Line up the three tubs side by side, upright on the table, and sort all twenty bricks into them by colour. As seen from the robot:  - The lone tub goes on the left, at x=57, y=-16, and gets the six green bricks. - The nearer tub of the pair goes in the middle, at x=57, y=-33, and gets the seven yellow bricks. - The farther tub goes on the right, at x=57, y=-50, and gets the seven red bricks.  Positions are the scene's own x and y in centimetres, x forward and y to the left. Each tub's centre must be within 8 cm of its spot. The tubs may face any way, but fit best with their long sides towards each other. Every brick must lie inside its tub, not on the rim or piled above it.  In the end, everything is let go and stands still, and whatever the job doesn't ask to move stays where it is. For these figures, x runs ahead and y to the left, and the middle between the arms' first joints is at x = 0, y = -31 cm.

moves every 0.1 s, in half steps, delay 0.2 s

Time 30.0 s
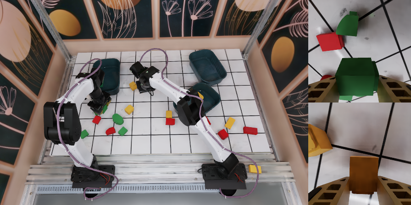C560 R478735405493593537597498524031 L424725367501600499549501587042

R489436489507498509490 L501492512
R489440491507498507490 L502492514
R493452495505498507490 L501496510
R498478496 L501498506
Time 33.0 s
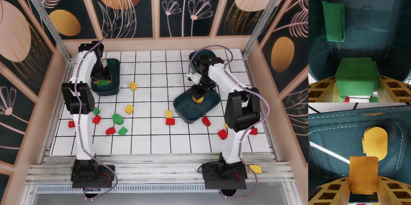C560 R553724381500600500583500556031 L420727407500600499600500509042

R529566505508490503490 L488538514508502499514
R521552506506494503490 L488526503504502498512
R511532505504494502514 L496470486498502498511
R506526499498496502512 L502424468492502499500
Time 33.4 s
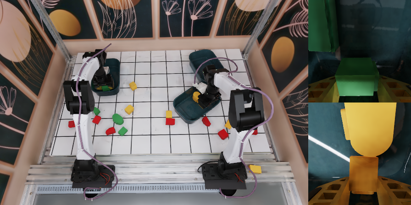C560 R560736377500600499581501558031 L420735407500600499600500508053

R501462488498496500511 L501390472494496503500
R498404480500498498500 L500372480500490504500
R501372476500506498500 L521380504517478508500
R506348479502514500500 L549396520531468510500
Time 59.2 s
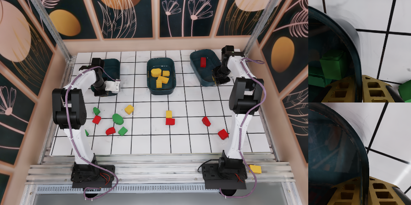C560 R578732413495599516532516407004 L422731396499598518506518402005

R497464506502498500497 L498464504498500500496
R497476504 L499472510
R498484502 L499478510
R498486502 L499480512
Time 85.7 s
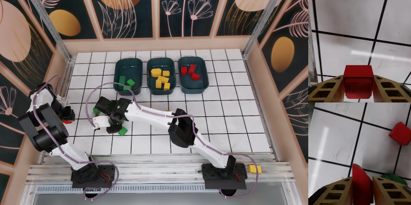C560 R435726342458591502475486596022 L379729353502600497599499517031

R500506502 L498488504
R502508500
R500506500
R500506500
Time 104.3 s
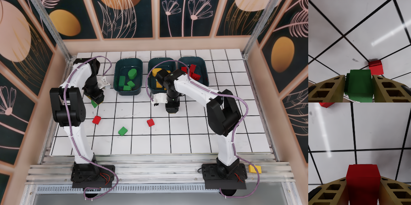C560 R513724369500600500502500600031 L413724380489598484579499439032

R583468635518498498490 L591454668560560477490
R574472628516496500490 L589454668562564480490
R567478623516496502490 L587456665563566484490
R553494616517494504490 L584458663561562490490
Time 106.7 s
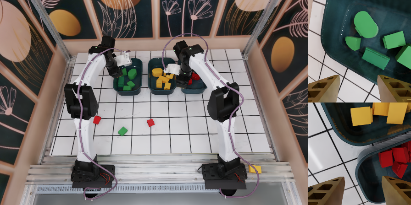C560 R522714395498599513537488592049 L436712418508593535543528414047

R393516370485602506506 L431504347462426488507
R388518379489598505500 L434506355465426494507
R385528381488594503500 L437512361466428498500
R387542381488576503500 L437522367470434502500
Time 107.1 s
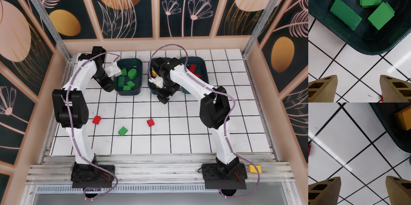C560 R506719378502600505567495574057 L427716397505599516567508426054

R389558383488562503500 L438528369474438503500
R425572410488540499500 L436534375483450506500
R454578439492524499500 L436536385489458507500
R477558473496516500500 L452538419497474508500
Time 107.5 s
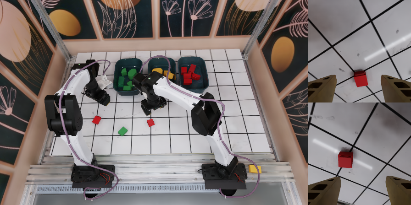C560 R487723358504600500587496549057 L418724372504600493588493453056

R485538494498512504500 L467540458505486507500
R482522498501508506500 L481522494511494507500
R485518496501506506500 L485506510515498504500
R487518494498504504500 L484494516517498504500
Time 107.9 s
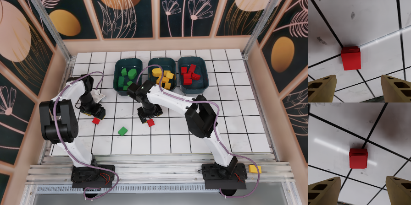C560 R486728355506600499589496545057 L414731359503599485592491463056

R489518493 L485494512515498504500
R489512495 L487492508513498505500
R492510497 L487492506511498505500
R496508498 L489492505509498505500
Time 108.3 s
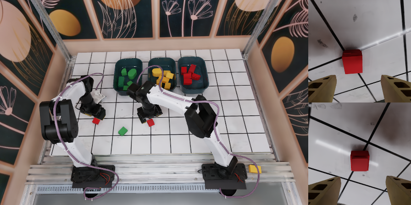C560 R485730355504600499590497543057 L413732360503599487593492463056

R498506498 L491494505506500503500
L494498503
hold
hold
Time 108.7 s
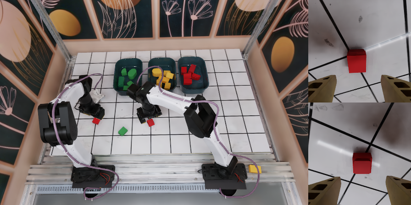C560 R485731355503600498590498543057 L412731360502600491593495464056

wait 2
R494514503502502504500 L499516508508496501500
R487528508507504507500 L498530520514494502500
R487544508507506507500 L498544518516492502500
R487546508507504509500 L496548521518492502500
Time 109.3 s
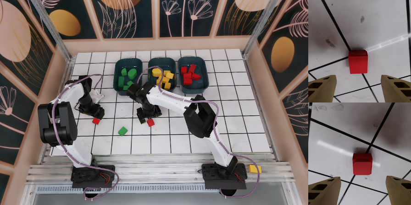C560 R485733355503600498591498542057 L412733360501600493593496464056

R487536508507502509500 L498540516514494500500
R491528505505500507500 L498532514512496501500
R491516505505500505500 L500520514510496501500
R492512503 L501518508508496499500
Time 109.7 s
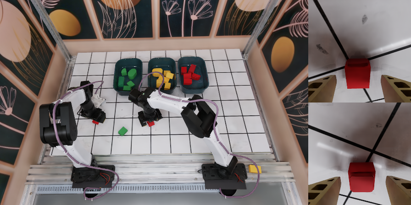C560 R485740355502600499591499541057 L411740360501600497594499465056

R496506500502500502460 L500512502502498500460
R500502498500500500460 L500504500500498500460
R505490495500500498463 L502492496498498498462
R509482491498500496471 L503482488494498499470
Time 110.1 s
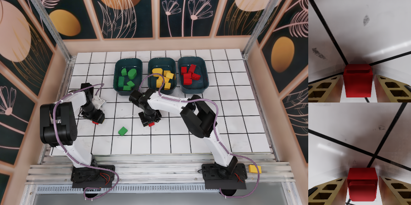C560 R485742355501600500591499541030 L411742360500600499594499465031

R513450488497500494471 L502452486494498499470
R515420488495500495471 L502422484492498499470
R503396496500500498490 L502404500498498500490
R492384503505500505490 L500402514504498500490
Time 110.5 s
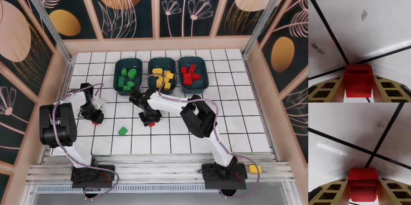C560 R486740354503600498591498541030 L412738358501600497594498466031

R498408500 L500436504
R507432493 L501466494
R511446491 L503488488492498499490
R507448493 L503490492494498499490
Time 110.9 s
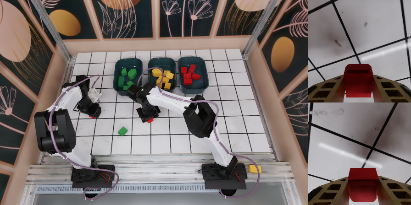C560 R484733356502600499591499540030 L411727361500600502594501465031

R503448496 L502490498
R503448496504500503490 L502490500
R500450498505500505490 L502492502
R498460500505500505490 L502494502
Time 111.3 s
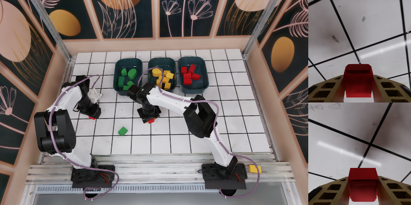C560 R485732355503600498591498540030 L411727360500600500594500465031

R498480500
hold
R500508500
R500510500
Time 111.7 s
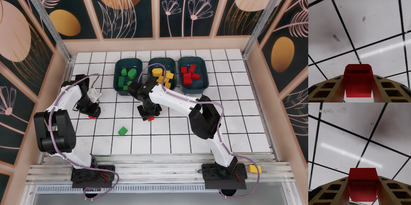C560 R485725355500600500592500540030 L411725360500600499594499466031

R500510502
R498508502
R498508502
R498508502
R498508502
R498508500
R498508500
R527508523 L533504504500492500490
R554506546502500496490 L563504504500486498490
R596498579503506496490 L617510504496474498490
R634488609505514495490 L651516502492462499490
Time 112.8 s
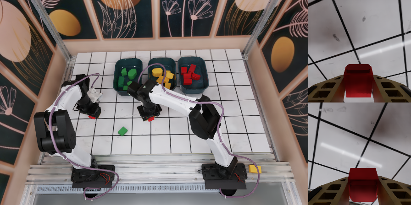C560 R485725355500600500591500540030 L413725360500600499595499468031

R654470622510520497490 L673516501492452501490
R654448624514522500490 L675512499492444501490
R651450615512520501490 L673506497494438503490
R648460609508520499490 L669504497494436503490
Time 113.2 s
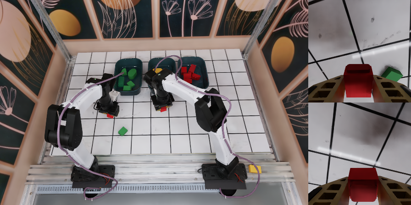C560 R504726371502600498596498528030 L438727361499600498597500477031

R647462611508520499490 L671510495494438503490
R645468611508520499490 L671514495494442503490
R630500611508516499490 L661532500496450498490
R618528608506512501490 L652546506498460496490
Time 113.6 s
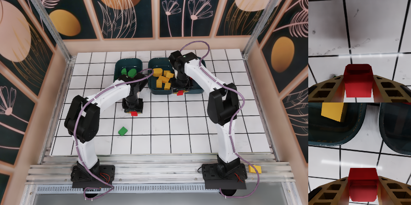C560 R526718391499600506599501512030 L468727364499600499600501499031

R588570590506506501490 L620568508500472496490
R562598575508504501490 L598584512501482494490
R532616548506500499490 L561580505502490496490
R514630533506498499490 L541570505502494496490
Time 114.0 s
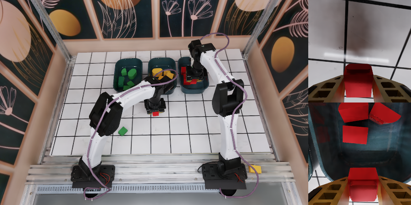C560 R544721408499599510600501500030 L493734366501600500599499514031

R506614517504496500490 L520548500500498498522
R507592511502496500490 L507538495498500500522
R507560511502496500514 L487472492496500502520
R507542507502496500512 L472410487496498502500
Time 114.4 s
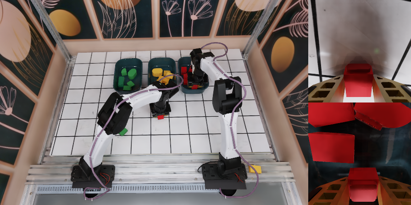C560 R547737409500600508600501498030 L498742366501600500599499517041

R503468488500496500511 L470366488496504502500
R496398470 L478330487500510498500
R500344468502502502500 L460346487503524494500
R504298467509508505500 L433382480503536496500
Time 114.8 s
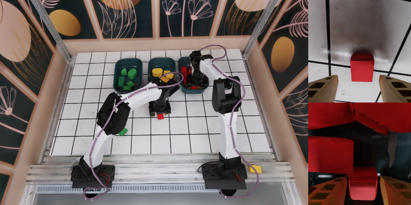C560 R547740409500600507600500498041 L497733365499600498599501516051

R528310446515522508505 L399434466502556500500
R553348419513536510505 L386472458502572500500
R580414383505552511508 L374506443498590504500
R602462375504562514506 L378524440498602502500
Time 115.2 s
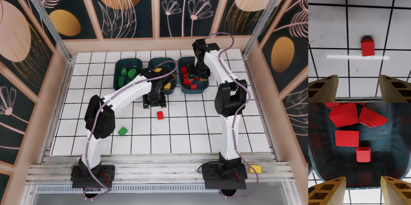C560 R547715406498599514600503494045 L488715363503600502600497501051

R613496367499574512508 L378534440496602500505
R609502372503578512506 L376542441496600500505
R601500373503580512500 L385546450498580498500
R599502367501582510500 L394550459502564496500
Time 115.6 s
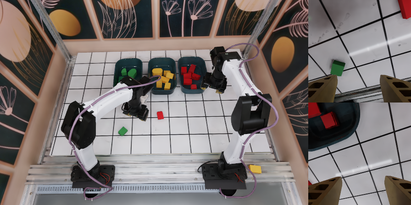C560 R563709382499600508593504464055 L466720351497600494592501460055

R596504361497584508500 L428550473503540494500
R593508354493582509500 L456552483502524496500
R587510352493578507500 L484536498506514497500
R578510347491574507500 L495520505506510497500
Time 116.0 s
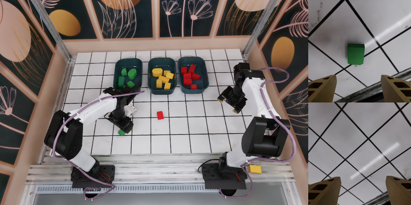C560 R581710359500600506570505429057 L449727342495599489579497439056

R566510345491566505500 L497510506506506497500
R557512344491560505500 L496508502504506498500
R544516348489552505500 L494508501
R534520353489546505500 L494508501
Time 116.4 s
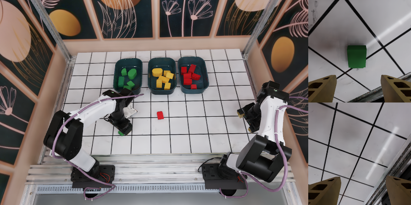C560 R596710337500600504534504406057 L449730342496599490577497436056

R517524361491536505500 L494506499
R506526366495528505500 L496502498
R497532375494520503500
R494538386496514500500
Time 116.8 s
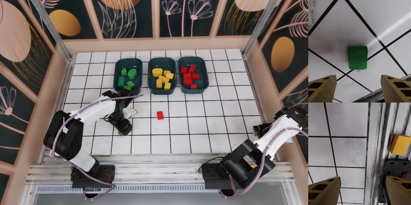C560 R604712315499600502500502400057 L448731342496599490576497435056

R484550419494504503500
R484558448496496502500
R491544477498490498500
R503526488497490494500
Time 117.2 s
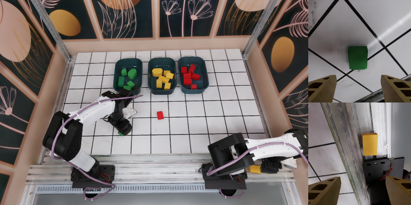C560 R603718299496600501484500401057 L448731343497600491575497434056

R511510491499494490500
R509508491499496492500
R505508491497496492500
R503508492497496492500
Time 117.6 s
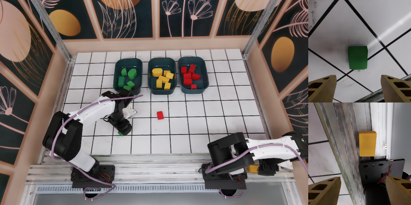C560 R602721298495600501487500401057 L448731342496600491575497434056

R501508494497496494500
R501506494
R503504494
R502502496
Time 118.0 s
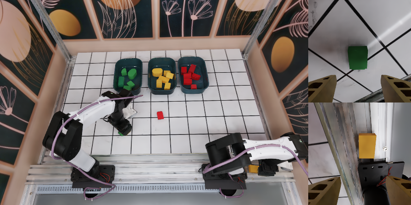C560 R603722297497600500489500401057 L448731342496600491575497434056

hold
hold
hold
hold
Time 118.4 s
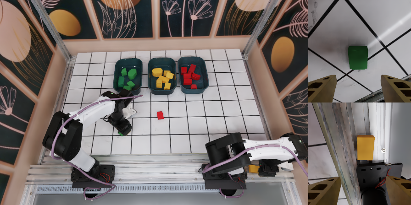C560 R603722296498600500489499401057 L448731343496600491575497434056

R516520498502500496495 L507516511508498497500
R532538496501498490495 L513532523515496492500
R537560491501500488500 L513546523517496492500
R539570491502500486500 L515550522519496490500
R535572490502500486500 L515540520517496492500
R531568492502500486500 L512530517515498492500
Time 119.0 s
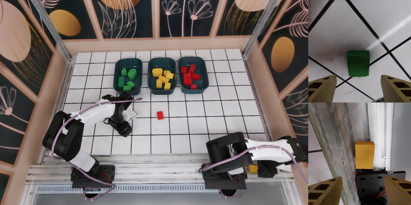C560 R605729295500600500489500401052 L448736342498600494575498434056

R524552497503500488500 L512520517511498493500
R518540500501500490500 L510516513509498495500
R512528501501500494500 L509508509506498497460
R506522501502500498500 L507504505504500498460
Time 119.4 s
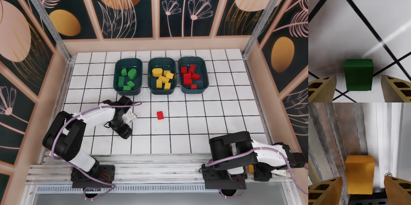C560 R606739294504600500488500401052 L448741342499600498576499435056

R502512502502500502460 L502492498500500500462
R498506502500500504460 L497484490496502502470
R490492501501500506467 L498452500494502503470
R486480502501500506472 L499424508492502503470
